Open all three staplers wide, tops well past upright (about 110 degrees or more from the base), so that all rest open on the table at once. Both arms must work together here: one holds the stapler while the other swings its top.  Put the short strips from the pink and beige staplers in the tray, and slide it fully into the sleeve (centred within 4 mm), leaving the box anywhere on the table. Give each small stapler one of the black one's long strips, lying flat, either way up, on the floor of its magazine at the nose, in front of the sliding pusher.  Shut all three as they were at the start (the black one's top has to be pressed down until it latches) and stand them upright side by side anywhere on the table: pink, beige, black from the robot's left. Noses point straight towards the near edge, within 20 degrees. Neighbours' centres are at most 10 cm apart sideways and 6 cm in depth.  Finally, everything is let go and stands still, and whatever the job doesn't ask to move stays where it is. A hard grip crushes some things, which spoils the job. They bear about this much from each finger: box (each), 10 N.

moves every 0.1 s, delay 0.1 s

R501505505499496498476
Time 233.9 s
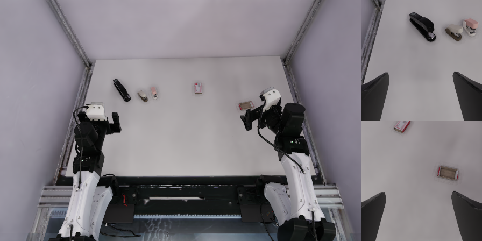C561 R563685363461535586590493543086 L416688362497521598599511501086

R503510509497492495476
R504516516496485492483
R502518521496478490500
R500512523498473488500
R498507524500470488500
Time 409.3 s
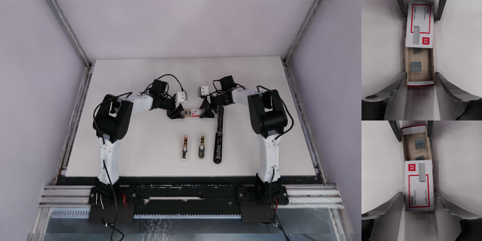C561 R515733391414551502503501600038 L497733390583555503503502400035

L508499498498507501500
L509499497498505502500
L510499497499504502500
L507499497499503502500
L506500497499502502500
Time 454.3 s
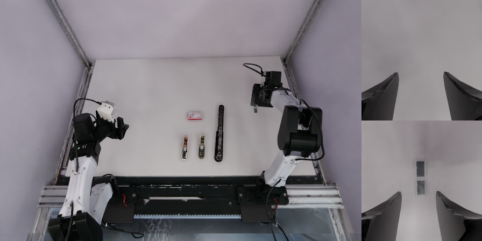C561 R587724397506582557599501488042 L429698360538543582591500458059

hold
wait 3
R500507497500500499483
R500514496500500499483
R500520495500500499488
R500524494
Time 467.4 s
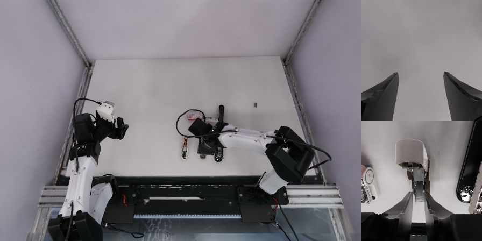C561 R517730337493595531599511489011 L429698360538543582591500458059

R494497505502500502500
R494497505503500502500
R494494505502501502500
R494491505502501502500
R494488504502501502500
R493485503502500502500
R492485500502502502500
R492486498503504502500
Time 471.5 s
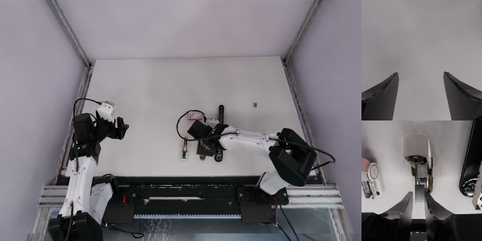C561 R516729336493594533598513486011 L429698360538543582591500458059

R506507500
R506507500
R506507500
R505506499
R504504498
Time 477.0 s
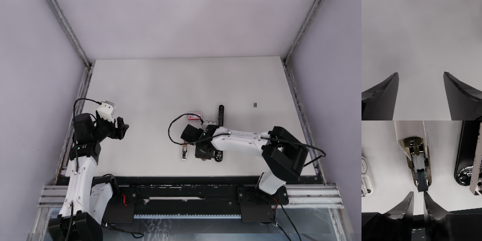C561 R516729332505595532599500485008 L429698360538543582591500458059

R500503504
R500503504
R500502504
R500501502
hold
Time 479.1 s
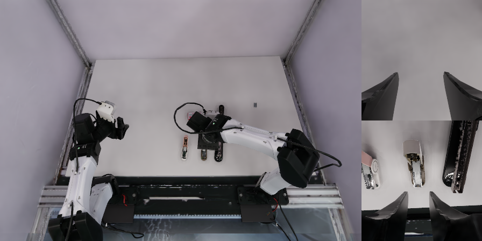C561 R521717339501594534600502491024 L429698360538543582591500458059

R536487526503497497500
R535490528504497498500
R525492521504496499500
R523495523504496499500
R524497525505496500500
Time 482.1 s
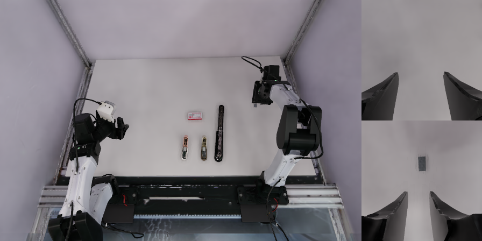C561 R586720397509585552599499485024 L429698360538543582591500458059

R503509518506497501500
R503509514505498501500
R503508512504499501500
R502508510504499500500
R501509509504498500500
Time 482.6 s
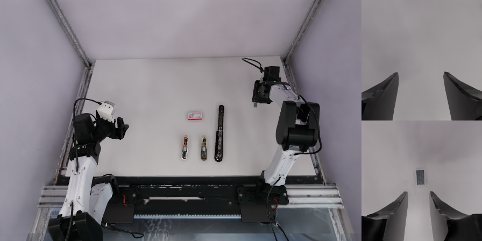C561 R587724401508583555599499486024 L429698360538543582591500458059

R502510509503498500500
R502510507503499500500
R501510504
R500507503
R499505502
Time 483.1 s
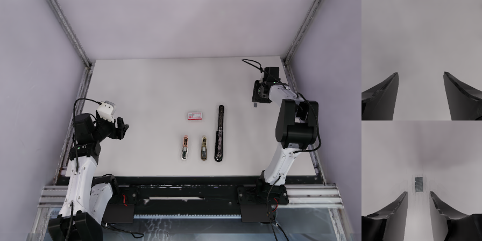C561 R588726403509582556599499486024 L429698360538543582591500458059

R499505501
R499506500
R499505500
R499503501
hold
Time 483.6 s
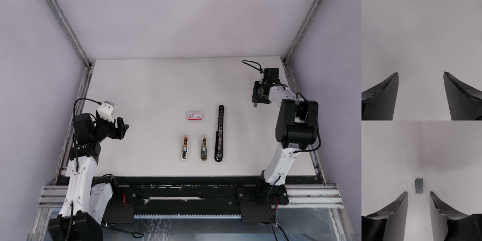C561 R588727403508582557599499486024 L429698360538543582591500458059

hold
hold
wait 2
R500507499
R500511499
R500513499
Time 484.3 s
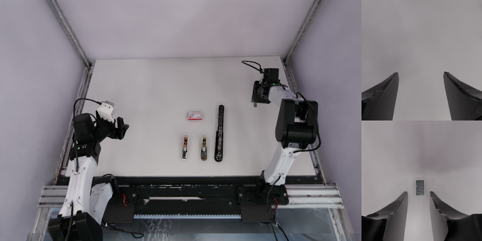C561 R588728404508581558599500487024 L429698360538543582591500458059

R500512500
R501509502
R501506503
R501506502
R500507502
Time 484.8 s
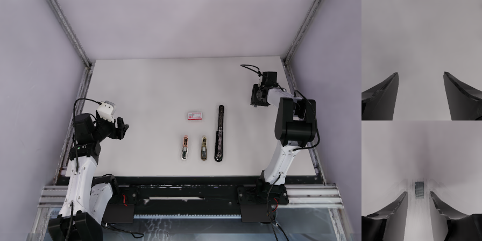C561 R588733403508582557599500487024 L429698360538543582591500458059

R500506502
R500503502
hold
R500499502
hold
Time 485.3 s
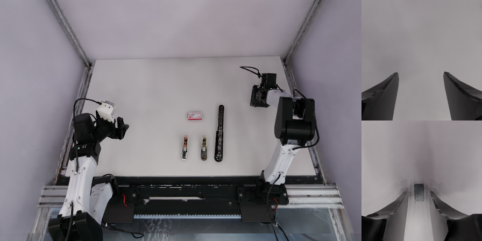C561 R588735403508582557599500487024 L429698360538543582591500458059

hold
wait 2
R500499500500500501495
R500499500500500501495
R500499500500500500494
R500499500500500500494
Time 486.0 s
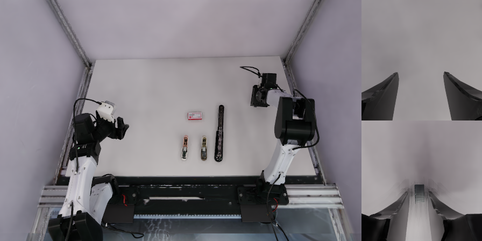C561 R588735404507582557599500487020 L429698360538543582591500458059

R500499500500500500495
R500499500500500500494
R500500500500500500494
R500500500500500500495
R500499500500500500495
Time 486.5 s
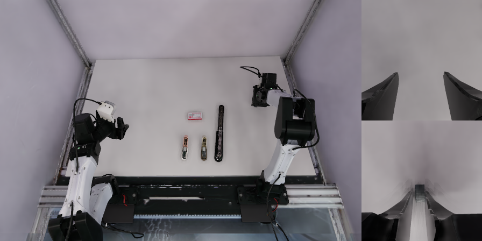C561 R588735404507582557599500487011 L429698360538543582591500458059

R500500500500500500495
R500500500500500500495
R499491500500500500507
R498482500
R493466497499499500500
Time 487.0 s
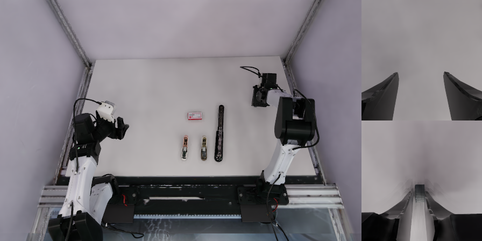C561 R588735403507582557599500487011 L429698360538543582591500458059

R489450494
R481432488500499501500
R474420484
R465433477500500502500
R461453470497501502500
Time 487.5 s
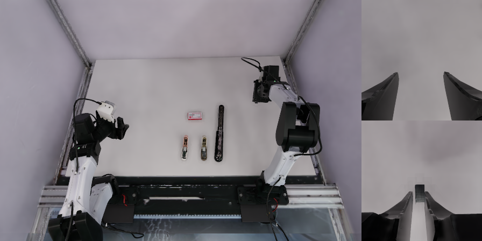C561 R582716401505582557599501490011 L429698360538543582591500458059

R462472465494503502500
R475485471494504501500
R476489471495505501500
R475491470497505500500
R469493465496504500500
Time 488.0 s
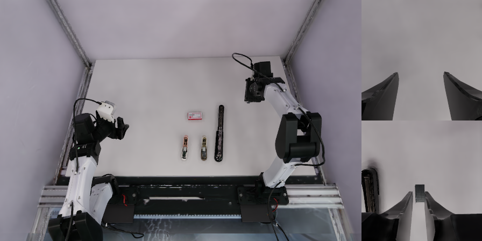C561 R570710393502585553600504491011 L429698360538543582591500458059

R474494471497504500500
R475494472497504500500
R476495471497506500500
R471497465497505500500
R476496471498504500500
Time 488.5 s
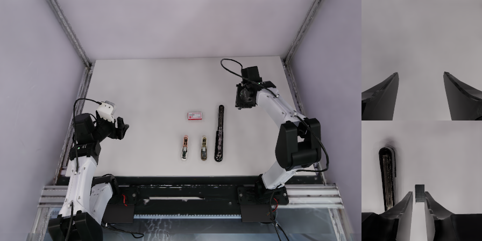C561 R558710384500587550599505491011 L429698360538543582591500458059

R477495472498505500500
R478495472498506500500
R472497467497506500500
R477497471497504500500
R479496472497505500500
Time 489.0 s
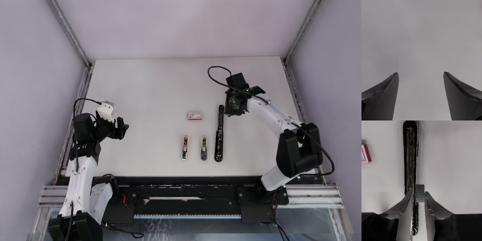C561 R543710373496589546599508493011 L429698360538543582591500458059

R480496472497506499500
R474496467497506499500
R479496472498505499500
R480495472498505499500
R481495473498507499500
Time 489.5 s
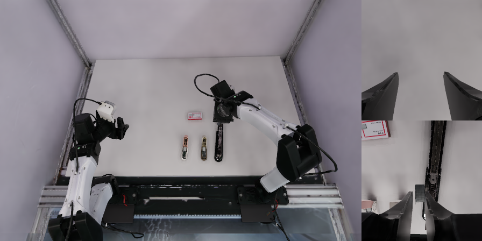C561 R533710365495590542599509492011 L429698360538543582591500458059

R476494469498506499500
R480493475499505499500
R480493477499505500500
R479492479500507500500
R472491476500506500500
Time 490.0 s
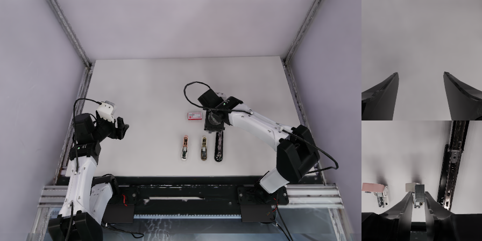C561 R523711355494592538599510490011 L429698360538543582591500458059

R476492480500505499500
R477495480499505499500
R479498480498506498500
R473498475498505498500
R479497480499504498500
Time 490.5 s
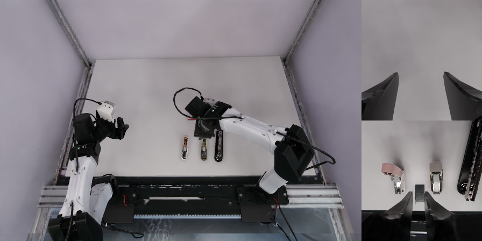C561 R510710346491593535599513490011 L429698360538543582591500458059

R479500480499505498500
R480503481499506498500
R476505479499506498500
R475513478500504498500
R480517483500505498500
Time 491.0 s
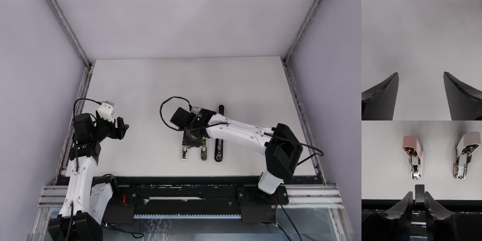C561 R500712338490594532599513490011 L429698360538543582591500458059

R485519489501505499500
R490513496502505499500
R495514501503504499500
R500515504503504498500
R503518505502503498500
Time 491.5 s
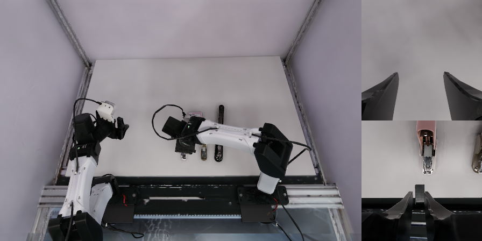C561 R493717334490595530598515487011 L429698360538543582591500458059

R504518505502503497500
R505515506502503497500
R504512506502503497500
R506512506502502497500
R507513507502502497500
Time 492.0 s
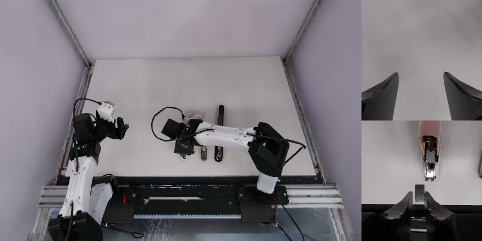C561 R492722334489595530598515487011 L429698360538543582591500458059

R508513507502502497500
R508510505502502496500
R507507504502502496500
R507505502502501496500
R508504502502501496500
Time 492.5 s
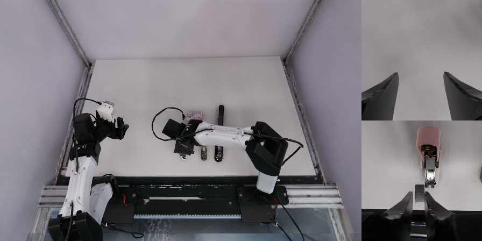C561 R492724336489594531598516486011 L429698360538543582591500458059

R508504502502501496500
R508504502502501496500
R508504502502501496500
R507503501501501497500
R505502501
R503501500
R502501500
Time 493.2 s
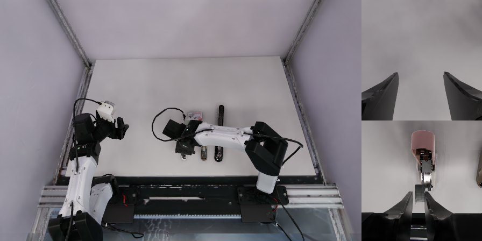C561 R494725336492594533598514486011 L429698360538543582591500458059

R502501499
hold
hold
hold
hold
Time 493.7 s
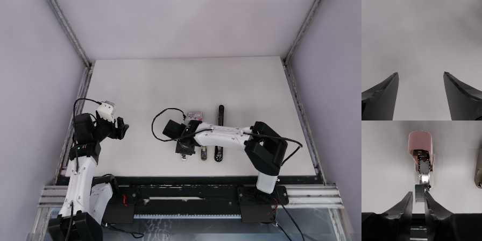C561 R494725336493594532598512486011 L429698360538543582591500458059

hold
R499503500
R499506501
R499509501
R498510502
R496509503
R495507503
R494504503
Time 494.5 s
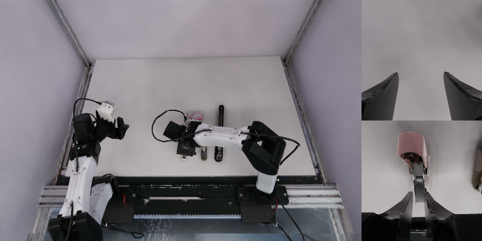C561 R496728336495595531598510485011 L429698360538543582591500458059

R495503502
R496502502
R497502502
R498501502
R499500502
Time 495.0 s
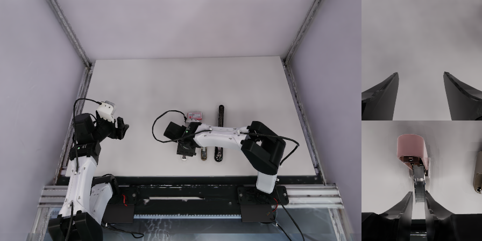C561 R496729336494595532598511485011 L429698360538543582591500458059

R500500502
R500499502
R499499501
R498498501
R497497501
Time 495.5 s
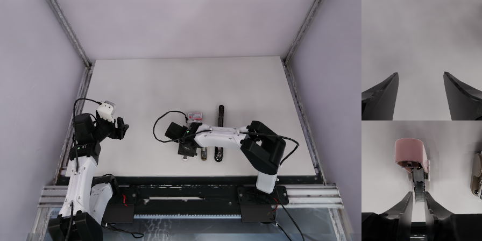C561 R497731336495595531598510484011 L429698360538543582591500458059

R497496501
R497496501
R497496501
R497496501
R497496501
R497496501
R497496501
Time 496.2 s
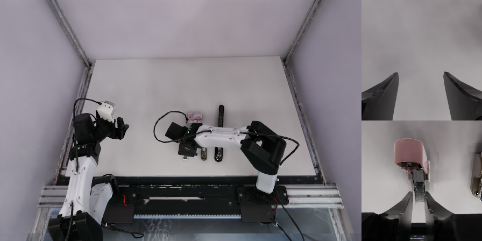C561 R497731336495595532598511485011 L429698360538543582591500458059

R497496501
R497496500
R497497500
R497497499
R498498499
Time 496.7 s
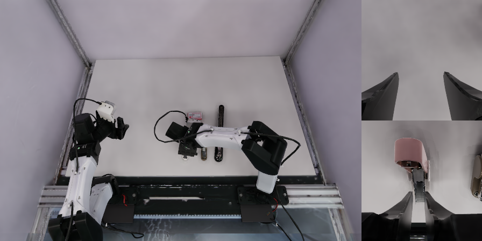C561 R497730336494594532598512485011 L429698360538543582591500458059

R498499499
R498499499
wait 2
R499499500500500500514
R499499500500500500514
R499499500500501500512
hold
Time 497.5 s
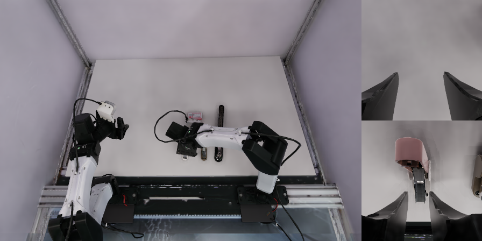C561 R496730336493594532598512485024 L429698360538543582591500458059

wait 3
R499498496500499497500
R498496492499498494500
R499496488499498491500
R501499485499497488500
R506507483499498487500
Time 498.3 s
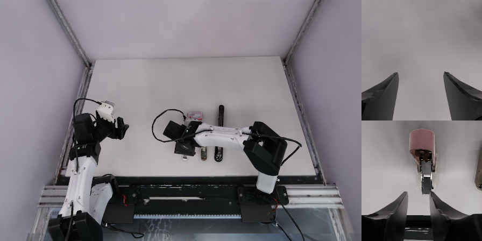C561 R494726335492594532598512487025 L429698360538543582591500458059

R510512483499499486500
R511514484499500489500
R508514486500501491500
R507512491501501493484
R507512495501501494484
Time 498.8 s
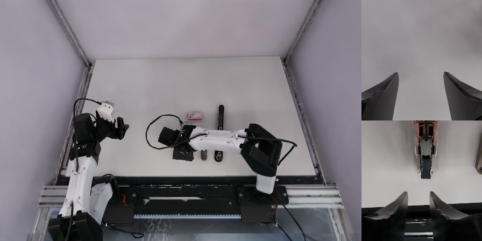C561 R493726329498596530599505489023 L429698360538543582591500458059

R508512498501501494489
R508512500501500494500
R508512500501500494500
R508512500501500494500
R509511503501500494500
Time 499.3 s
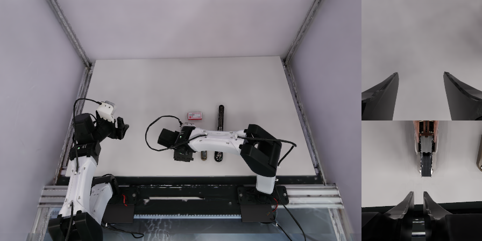C561 R494727329500595530599504488008 L429698360538543582591500458059

R508508506501501495500
R507505507501500497500
R506503509
R505502510
R504502511
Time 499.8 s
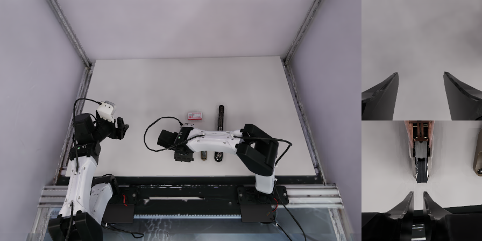C561 R495729329503595531599501488008 L429698360538543582591500458059

R504502512
R503502512
R501501510
R500500508
R498500507
